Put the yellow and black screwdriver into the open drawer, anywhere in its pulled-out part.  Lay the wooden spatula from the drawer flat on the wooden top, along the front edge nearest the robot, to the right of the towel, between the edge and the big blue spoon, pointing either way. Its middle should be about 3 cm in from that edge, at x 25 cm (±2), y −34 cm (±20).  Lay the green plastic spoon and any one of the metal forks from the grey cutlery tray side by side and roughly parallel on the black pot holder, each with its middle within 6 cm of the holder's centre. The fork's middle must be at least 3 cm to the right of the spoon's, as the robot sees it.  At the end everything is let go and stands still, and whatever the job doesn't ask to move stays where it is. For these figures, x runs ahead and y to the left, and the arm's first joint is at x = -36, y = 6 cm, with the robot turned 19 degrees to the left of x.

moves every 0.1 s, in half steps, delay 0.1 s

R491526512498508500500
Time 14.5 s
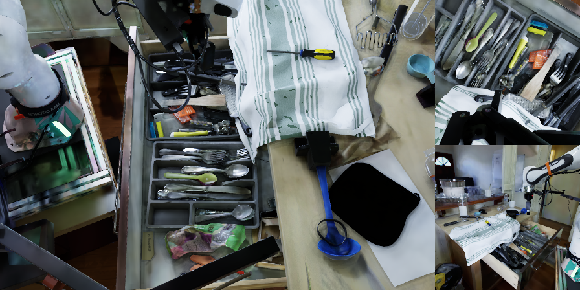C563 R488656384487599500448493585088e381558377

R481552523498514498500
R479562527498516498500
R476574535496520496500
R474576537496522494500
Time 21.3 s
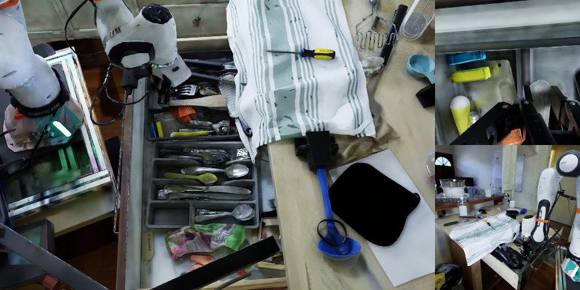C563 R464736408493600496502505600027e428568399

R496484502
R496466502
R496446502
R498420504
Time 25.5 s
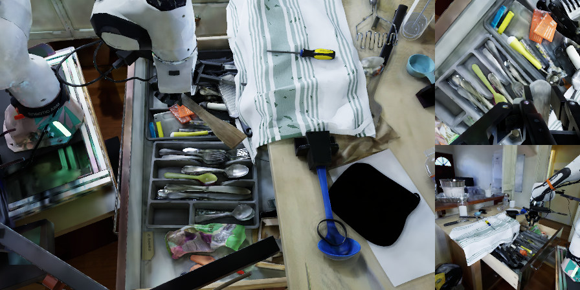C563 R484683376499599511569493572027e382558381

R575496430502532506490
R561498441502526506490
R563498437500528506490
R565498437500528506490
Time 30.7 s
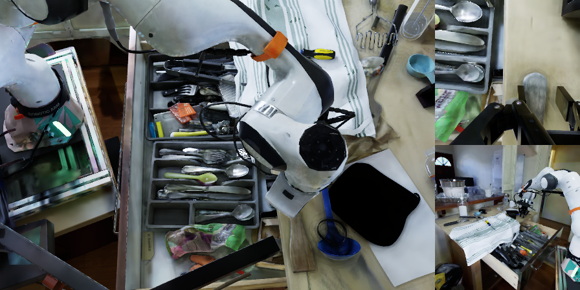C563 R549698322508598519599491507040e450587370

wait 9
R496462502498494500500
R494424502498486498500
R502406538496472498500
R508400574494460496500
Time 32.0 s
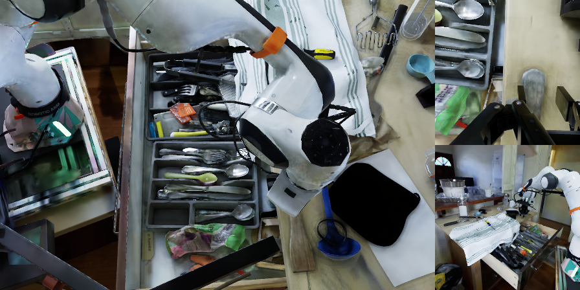C563 R549693322507598517599491510040e449586371

R511426600494454498500
R513454611494454498500
R507478604496458498500
R503492598496460500500
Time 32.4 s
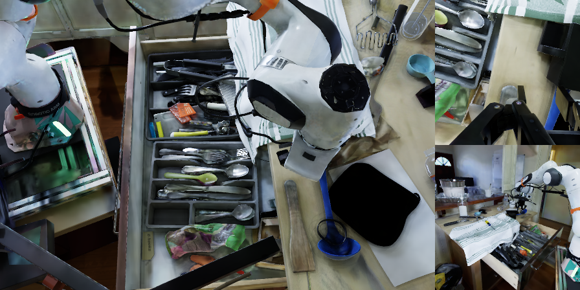C563 R553681335506599515595490529040e445580375

R500496592494460498500
R502494588494460498500
R504492590494460496500
R506492592494460496500
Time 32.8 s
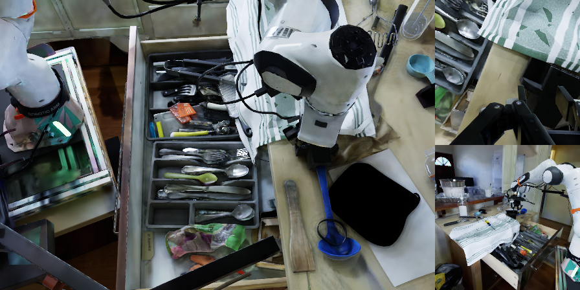C563 R556679349504599513588491546040e445579380

R508494588494462496500
R508498590494460496500
R510500590494460494500
R512502584494460494500
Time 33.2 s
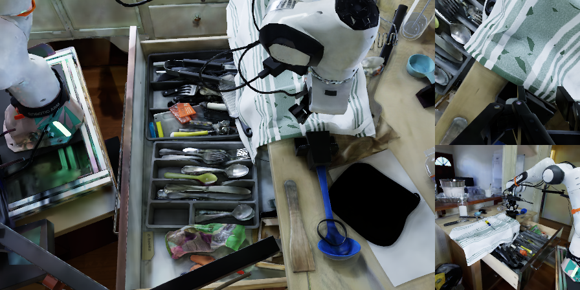C563 R558678363502599511579492561040e444578384

R514502585494460494500
R516502587494460494500
R518502583494462494500
R522500585494460494500
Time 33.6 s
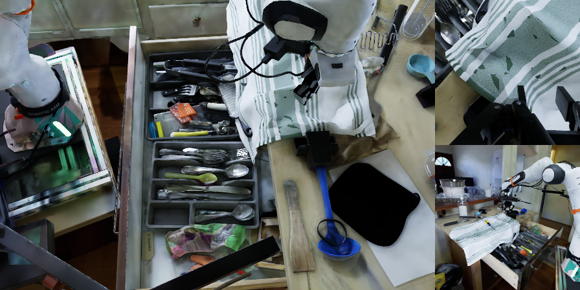C563 R560678376501600508566493574040e444578388

R526500587494458494500
R528500583494460494500
R530504585492460494500
R532510587492460494500
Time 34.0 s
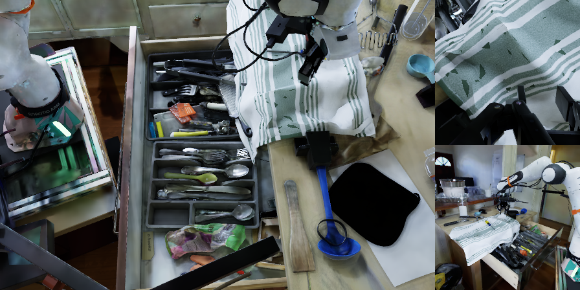C563 R561676390502600506552494585040e444578392

R534514582492460494500
R536522584494460494500
R538530586494460494500
R538532582494462496500
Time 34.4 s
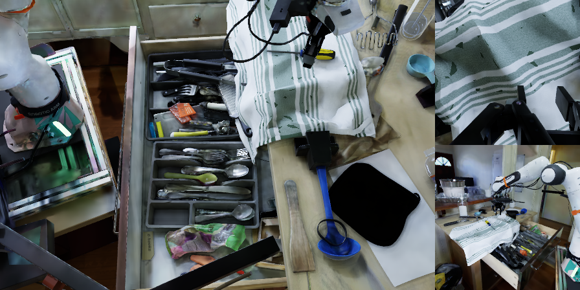C563 R563676403502600503536496593040e445580395

R535530562494470496500
R535534552494476496500
R530534543496478496500
R528534539496480496500
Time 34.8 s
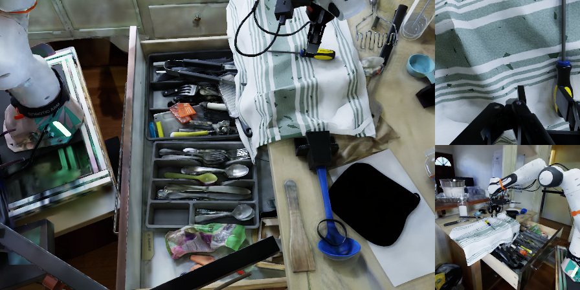C563 R566679413503600501524499597040e447583399

R528532535498482496500
R526530531498484496500
R525526527498486496500
R523524525498486496500
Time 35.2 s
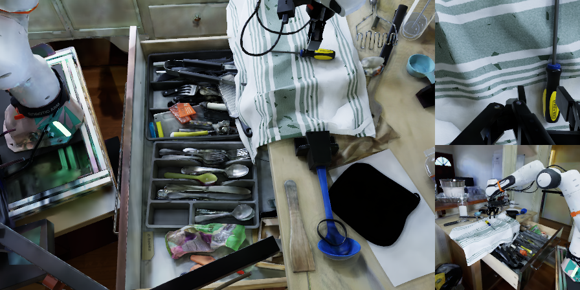C563 R567682417503600500518499598040e449585401

R523524525498486496500
R523524525498486496500
R523524523498488496500
R521522517498490496500
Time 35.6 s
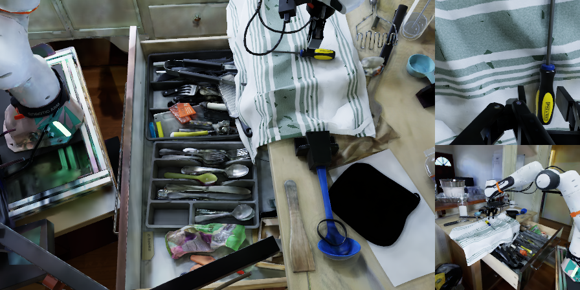C563 R568683420503600499515500599040e450586402

R519518513500490496500
R518516509500492496500
R516514507500492496500
R516514507500492496500
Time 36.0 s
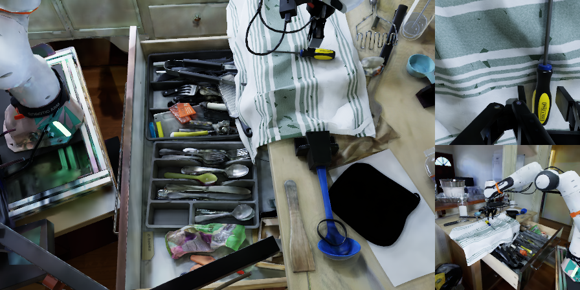C563 R568684421504600499514500599040e451587402

R516514507500494498500
R512514507
R510510506
R506506504
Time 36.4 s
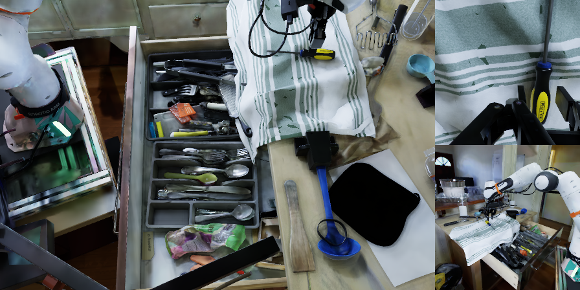C563 R570685422504600499511501599040e451588402

hold
hold
R498496498
R498496498
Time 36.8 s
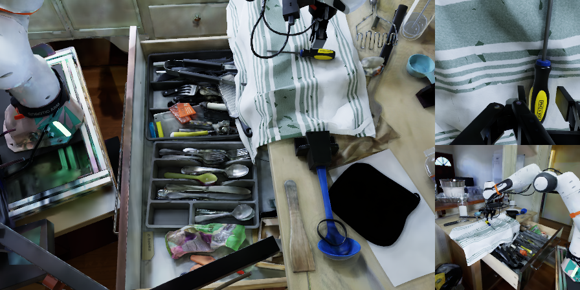C563 R571686422505600499511501599040e452589403

R496498500
R496498500
R494498500
R494498500
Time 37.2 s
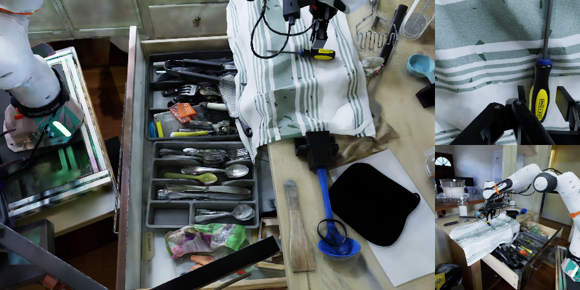C563 R571686422505600499511501599040e452589403

R494500500
R496500500
R492520510500502500500
R491542518500506500500
R491560518500506500500
R497572512500508498500
R500564504500506498500
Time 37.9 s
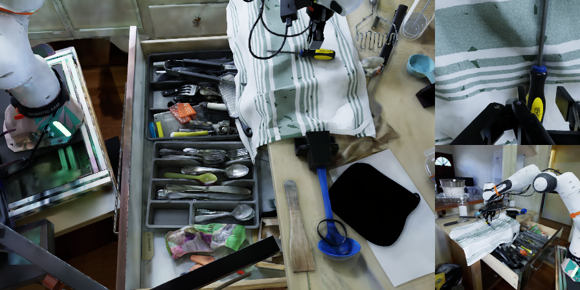C563 R569690424504600499511500599040e453590404

R502550500500506498500
R502530498500506498500
R502514500500506498500
R502506500500506496460
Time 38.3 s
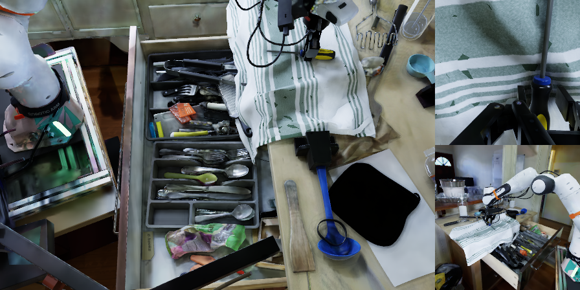C563 R569697424504600499512500599040e454593405

R502504500500506496460
R502504502500506498464
R500504500500504498475
R500504500500504498479
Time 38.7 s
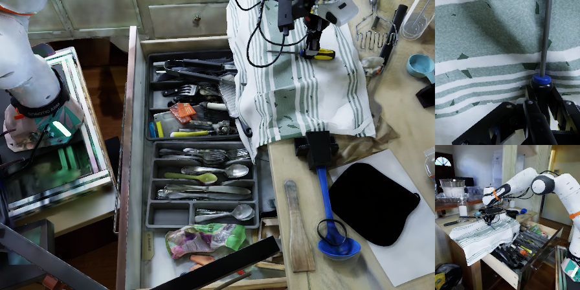C563 R570697424504600499513500599021e454593405

R500504500500502498479
R498504500500502498479
R498504500
R498502500
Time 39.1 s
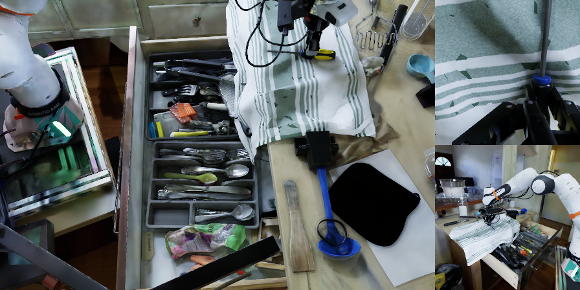C563 R570697424505600499514500599021e454593405

R496502500
R496504500
R496496500
R496490500
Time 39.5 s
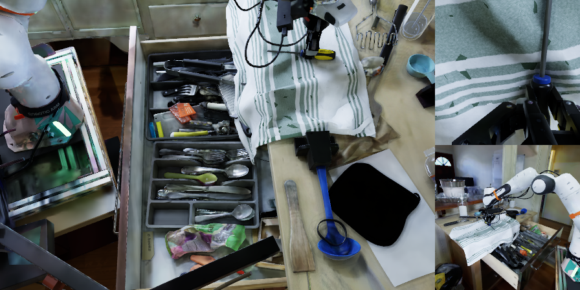C563 R570697424506600499514500599021e454592405

R496470500
R496452500
R496424500
R496400496
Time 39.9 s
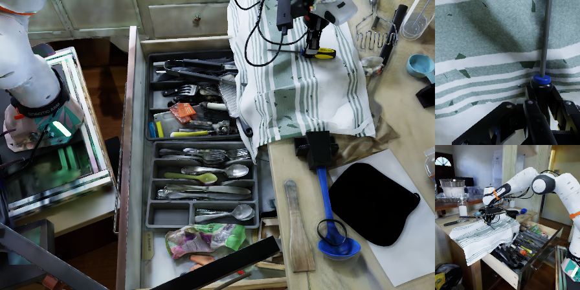C563 R570696425507600500515499599021e453591405

R492412494
R492432492496498506490
R494458492496498506490
R496476492496498506490
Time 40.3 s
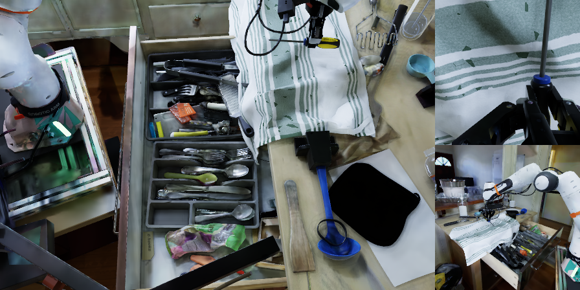C563 R570686425507600501515498599021e451588404

R500482492496498504490
R500482492496498504490
R502482494
R502486496
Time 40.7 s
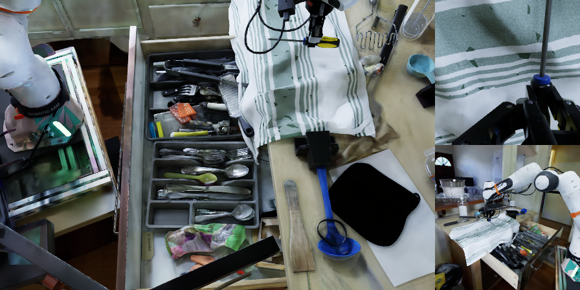C563 R569685425506600500514499599021e451588404

R502492498
hold
hold
R502506500
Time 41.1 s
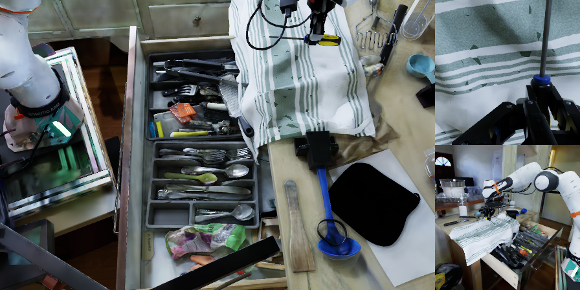C563 R569683424505600499514500599021e451588404

R502506500
R502504500
R502504500
hold
hold
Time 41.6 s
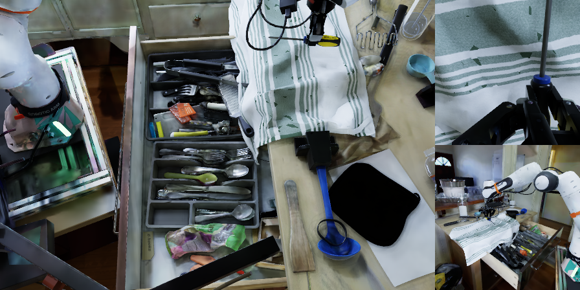C563 R569684424505600499514501599021e451588404

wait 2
R487494483
R470488463
R451482442
R431478429502498500490
R433478441
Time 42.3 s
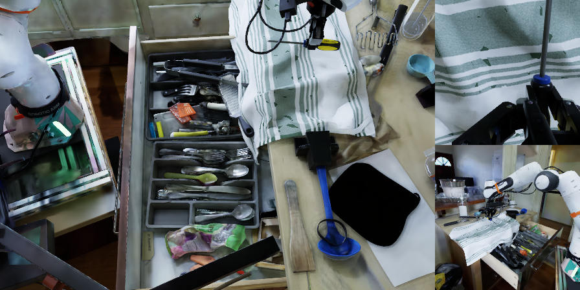C563 R568683420504600498514502599021e450586403

R425480440
R421486438504496498490
R423490446
R421494438
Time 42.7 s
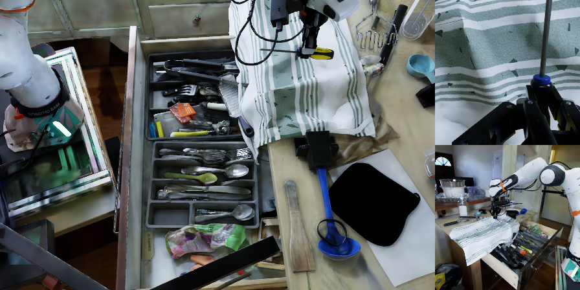C563 R561681410503600498513502599021e444580399

R417496434502496498490
R417498434
R415498432502496496490
R415500430504496496490
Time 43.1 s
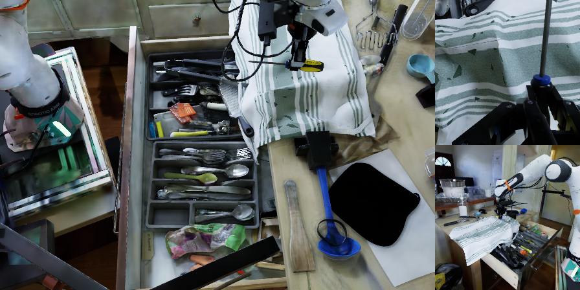C563 R553682400503600498512502599021e439574396

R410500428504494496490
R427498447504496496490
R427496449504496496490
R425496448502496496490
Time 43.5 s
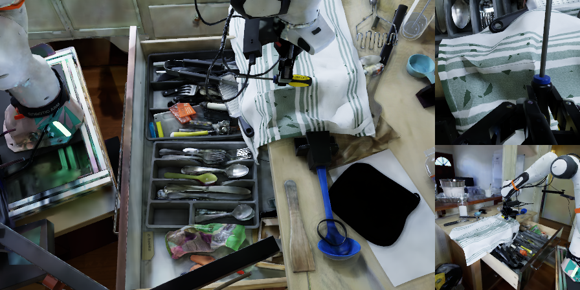C563 R545682389502600498511502599021e433570392

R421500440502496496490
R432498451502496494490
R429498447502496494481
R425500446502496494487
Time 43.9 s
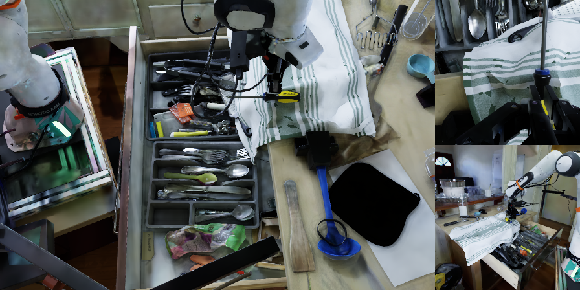C563 R538683380502600498510502599010e428567389

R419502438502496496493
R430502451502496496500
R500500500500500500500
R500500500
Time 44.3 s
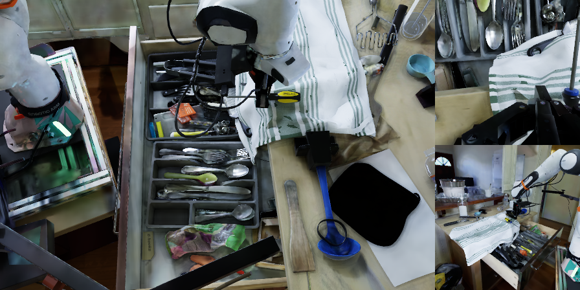C563 R530683371502600498509502600000e423564386

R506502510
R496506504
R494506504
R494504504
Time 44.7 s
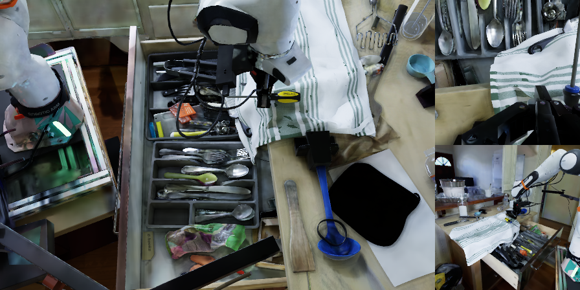C563 R531683371502600498508502600000e423564386

R494504504
R494504504
R507502524502500500540
R520500537502498500540
R524500541502498498537
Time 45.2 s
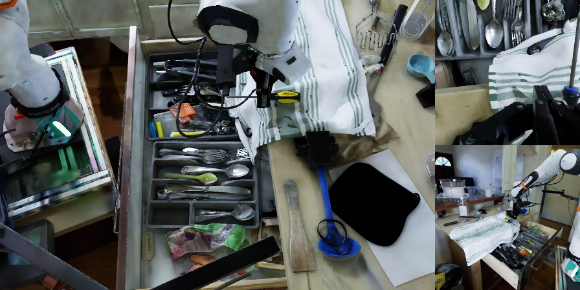C563 R532683372502600498508502600009e423565387

R530498541502498498526
R530498537502498498517
R530498533502500498507
R525498529
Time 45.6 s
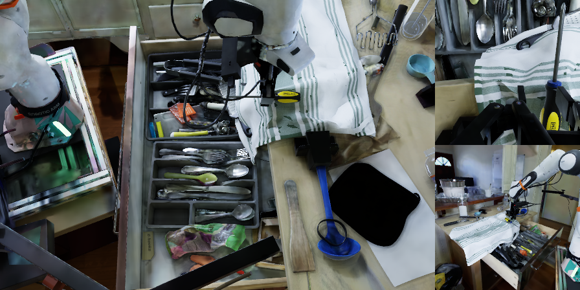C563 R534683378503600498507502600040e425565388

R523498527
R521498525504500498500
R519498523
R519498523
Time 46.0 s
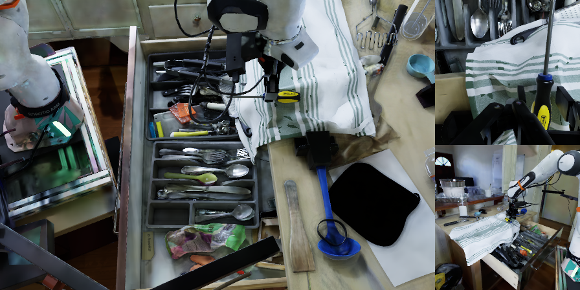C563 R537683381504600498506502600040e426566389

R517498523
R515498519
R511498515
R509498512
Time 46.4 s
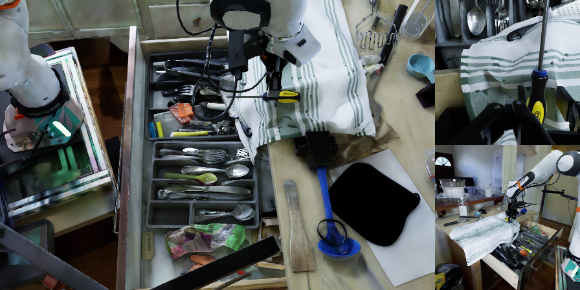C563 R538683382504600498506502600040e427566389

R507498512
R506498510
R506498510
R506498508
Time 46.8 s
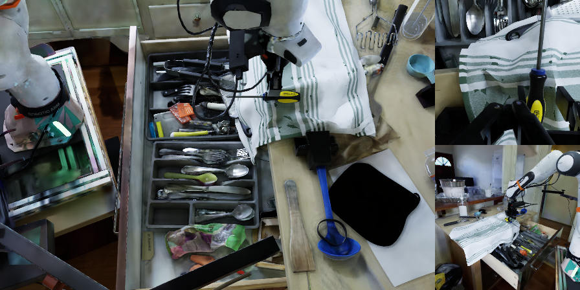C563 R539683383504600499506501600040e427566389

R504500506
hold
hold
hold
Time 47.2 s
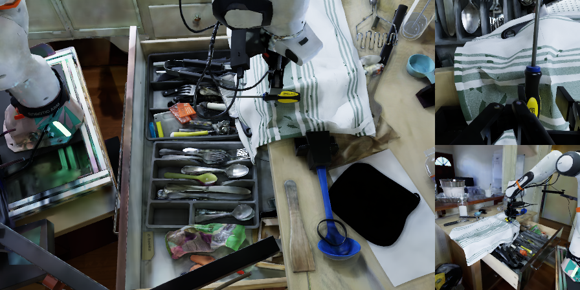C563 R539683384504600500507500600040e428567389

R498498496
R498498496
hold
hold
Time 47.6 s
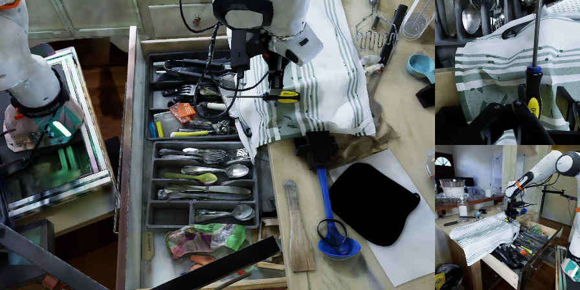C563 R539683384504600500507500600040e428567389

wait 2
R500518498500498494500
R502536496499498486500
R502552496499500486500
R500562498499500488500
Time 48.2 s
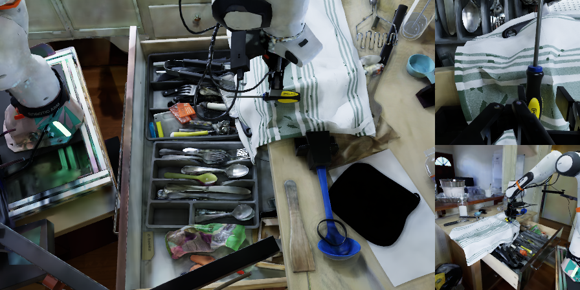C563 R540684384506600500506500600040e428567389

R500556498500500492500
R502544500500500494500
R504526500500500494500
R504514502500498494500
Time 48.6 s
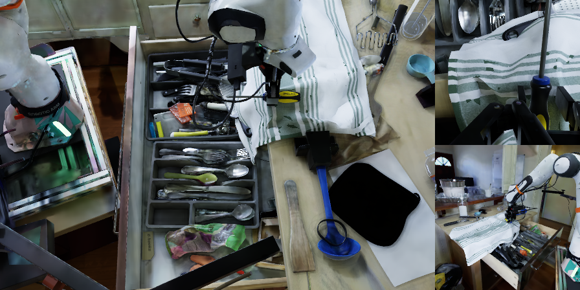C563 R539692383507600499507500600040e430568390

R504506502500498494460
R504504502500500492460
R504504502500500492463
R502504500500500494474
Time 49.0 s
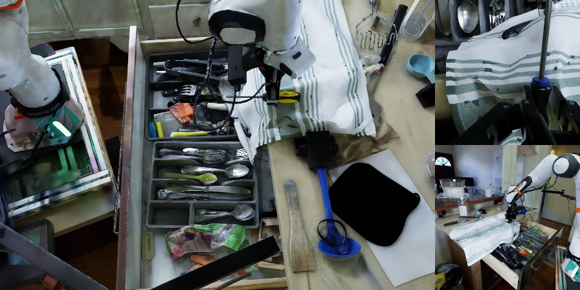C563 R540692383508600499506500600024e431569390

R498506500500500496479
R496504500500500496479
R496502500500500498479
R496500502
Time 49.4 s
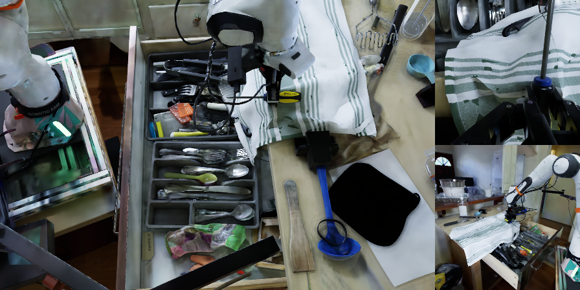C563 R540693383510600499506500600021e431569390

R496500502
R496500502
R496500502
R496492502
R496486502
R496468502
R496450502
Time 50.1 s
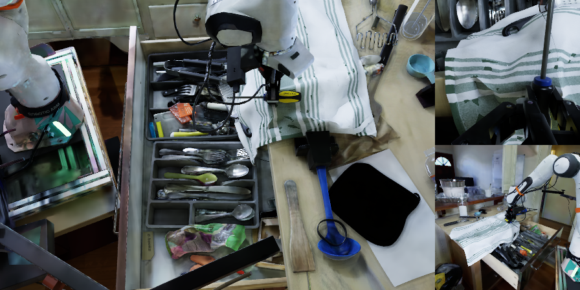C563 R540693383511599499506500600021e430568390

R496428500
R494412500
R494426498
R498446496
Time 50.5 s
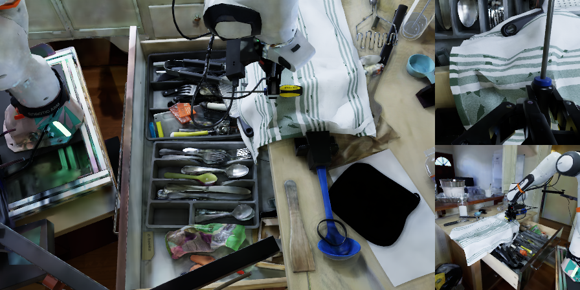C563 R540686384512599500506499600021e427566389

R500468494
R502482494
R502488494496502504490
R502488494
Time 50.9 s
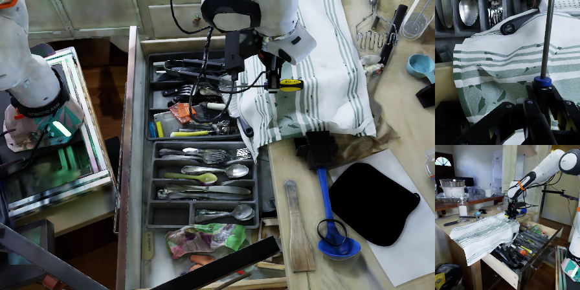C563 R539682384512599501505499600021e424565389

R504488494
R506488496
R506492496
R504496498
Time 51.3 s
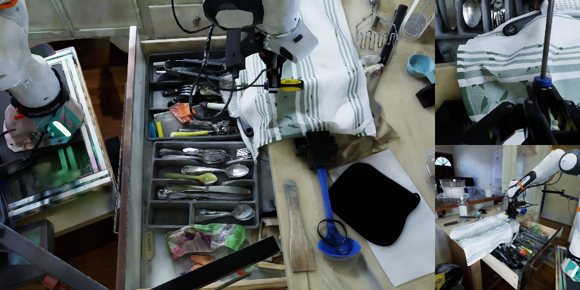C563 R539681383510599499506500600021e424565389

hold
hold
R500504500
hold
